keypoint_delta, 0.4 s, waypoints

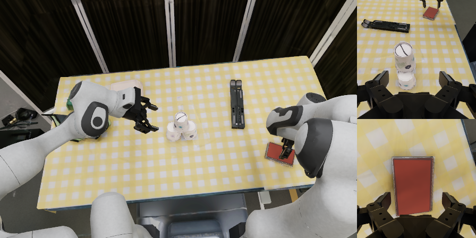R 433 1071 413, -6 98 -19, -36 -20 -91, 85. L -111 898 480, 71 70 5, 7 0 -100, 85. Camera 1121, -2 88 47, 100 2 0

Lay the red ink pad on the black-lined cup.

R505513507498500501498500501 L500500500500500496499500505
